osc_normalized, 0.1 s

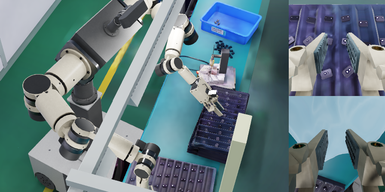R 681 -509 98, 0 0 -100, -70 -71 0, 24. L 721 89 170, 65 17 -74, 25 -97 0, 25. Base. Head 0 60. Camera 1167 -1304 1761, -36 59 -72, 86 52 0

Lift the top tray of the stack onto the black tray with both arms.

[0.017, 0.024, -0.001, -0.008, -0.011, 0.020, 0.34, -0.001, -0.002, -0.001, 0.000, 0.000, 0.000, 0.35, 0.001, -0.001, -0.002, 0.000, 0.000]
